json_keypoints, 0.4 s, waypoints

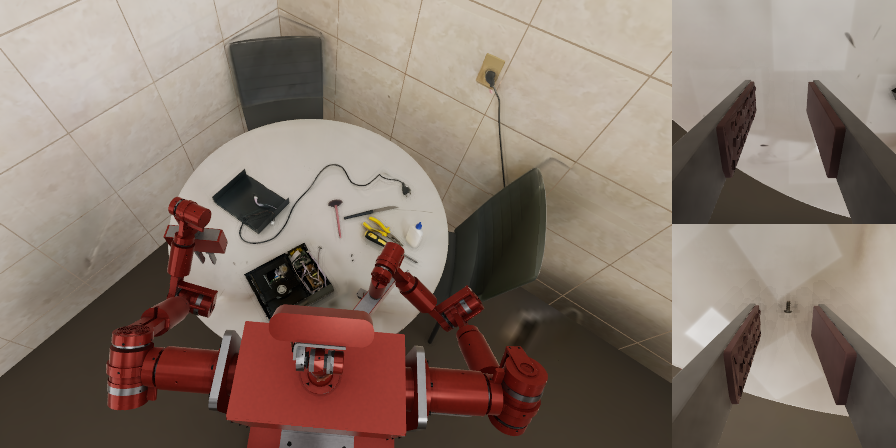R 268 -125 42, 1 0 -100, 82 -57 0, 30. L 389 410 80, -3 -1 -100, -2 -100 1, 30. Camera -119 -17 1225, 51 2 -86, 7 -100 3
{"right": {"points": [267.8, -124.9, 161.8, 247.9, -110.9, 41.7, 288.9, -139.3, 41.9]}, "left": {"points": [392.8, 411.7, 199.9, 388.3, 385.1, 80.3, 389.3, 435.2, 79.6]}}

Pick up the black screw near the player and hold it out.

{"right": {"points": [267.1, -125.4, 158.3, 253.9, -115.7, 38.2, 281.5, -135.6, 38.4]}, "left": {"points": [392.9, 411.8, 199.9, 388.5, 393.0, 80.2, 389.2, 427.5, 79.7]}}
